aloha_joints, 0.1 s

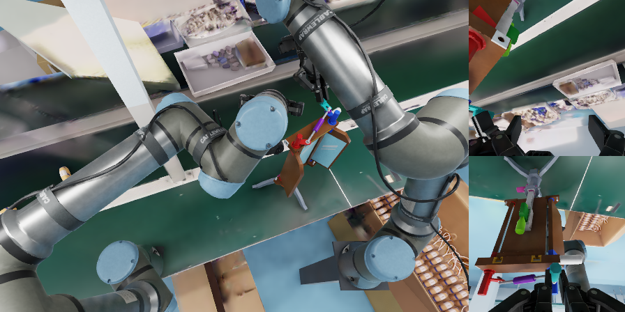R joints -51 -113 -43 -157 100 6, 380 -189 462, -60 -30 -74, 48 -88 -3, 13. L joints -138 -81 -99 -49 114 153, 355 -52 476, 69 -17 -70, 21 98 -2, 88. Camera -80 39 1008, 46 1 -89, -1 -100 -2
[-2.416, -1.418, -1.723, -0.847, 1.987, 2.665, 1.00, -0.882, -1.967, -0.757, -2.733, 1.737, 0.111, 0.15]

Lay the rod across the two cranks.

[-2.416, -1.418, -1.723, -0.847, 1.987, 2.665, 1.00, -0.881, -1.957, -0.769, -2.730, 1.739, 0.112, 0.00]
